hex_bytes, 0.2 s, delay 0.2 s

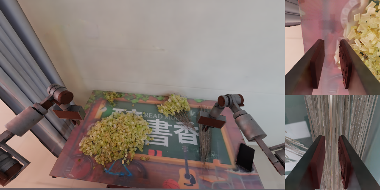R 436 851 474, 0 100 -1, 96 0 -28, 14. L -417 759 464, 0 100 0, 100 0 -8, 17. Base. Camera 884, 0 73 68, 100 0 0

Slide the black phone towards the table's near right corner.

81A88E6D980780E8406CF800800800800800800C9E800800803
